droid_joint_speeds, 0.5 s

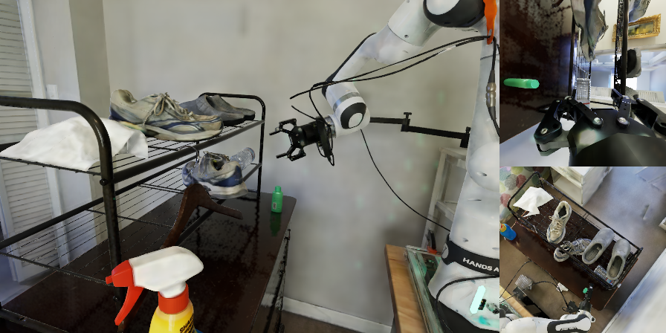R joints -22 6 -22 -132 93 117 -41, 547 -254 243, 84 41 -35, 35 8 93, 78. Camera 293 682 443, 33 -90 -28, -93 -35 5

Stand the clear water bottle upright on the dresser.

[0.02, 0.15, 0.04, 0.13, 0.10, 0.01, 0.01, 0.08]
